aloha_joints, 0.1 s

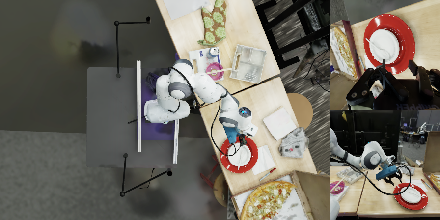R joints -79 -36 70 -150 6 153 -28, 461 -174 122, 15 -54 -83, -20 80 -56, 61. Camera -68 25 1988, 3 -1 -100, 100 1 3
[-1.387, -0.625, 1.226, -2.619, 0.099, 2.667, -0.483, 0.69]

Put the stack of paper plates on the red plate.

[-1.392, -0.624, 1.226, -2.613, 0.100, 2.653, -0.501, 0.68]
